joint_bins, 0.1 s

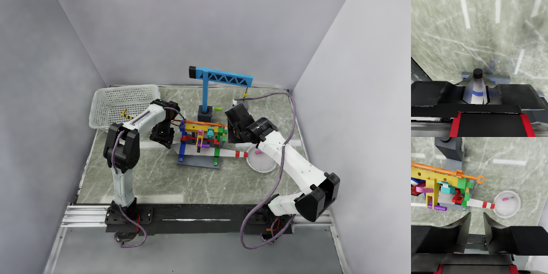R joints 36 79 78 -57 19 27, 281 -148 217, 60 4 -80, 7 -100 1, 32. L joints -24 117 93 -77 -10 -107, 321 158 68, -10 22 -97, 98 -12 -13, 22. Camera -150 -2 952, 50 -2 -86, 0 -100 2

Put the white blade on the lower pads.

131 138 137 121 127 136 93 128 128 128 128 128 128 0
